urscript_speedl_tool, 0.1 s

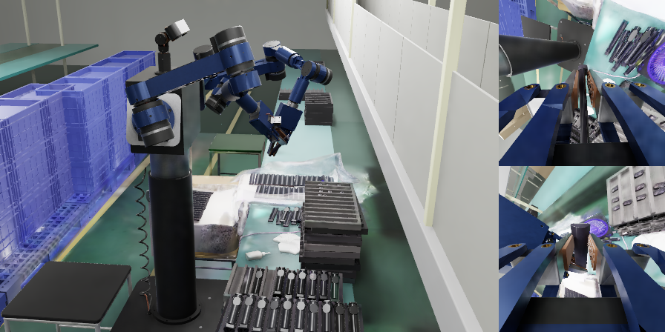R 119 564 1828, 56 68 47, -10 61 -78, 20. L 86 630 1888, -39 91 -12, 89 41 19, 11. Camera 928, 0 34 94, 100 0 0

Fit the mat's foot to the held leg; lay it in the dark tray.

speedl(in_tool([0.000, 0.000, 0.000, 0.00, 0.00, 0.00]), a=5) # right
rq_move(255) # right
speedl(in_tool([0.000, 0.000, 0.000, 0.00, 0.00, 0.00]), a=5) # left
rq_move(237) # left
